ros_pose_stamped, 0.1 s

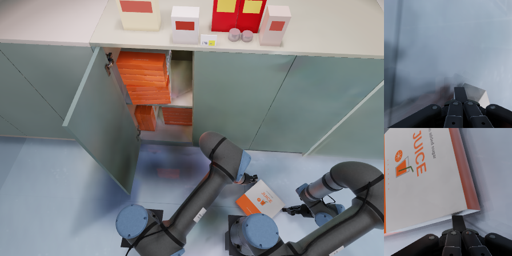R 198 -546 30, 13 65 -74, 43 -71 -55, 0. L 367 -380 30, 15 -71 -68, 14 -67 73, 0. Camera -111 7 1454, 51 3 -86, 7 -100 0
right_pose: {position: {x: 0.1980, y: -0.5457, z: 0.0302}, orientation: {x: -0.916, y: -0.184, z: -0.138, w: 0.330}}
right_gripper: {position: 0.0001}
left_pose: {position: {x: 0.3672, y: -0.3803, z: 0.0301}, orientation: {x: 0.913, y: 0.093, z: 0.041, w: 0.396}}
left_gripper: {position: 0.0002}

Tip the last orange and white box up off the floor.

right_pose: {position: {x: 0.1999, y: -0.5440, z: 0.0433}, orientation: {x: -0.915, y: -0.185, z: -0.138, w: 0.332}}
right_gripper: {position: 0.0000}
left_pose: {position: {x: 0.3653, y: -0.3809, z: 0.0445}, orientation: {x: 0.913, y: 0.091, z: 0.039, w: 0.397}}
left_gripper: {position: 0.0000}
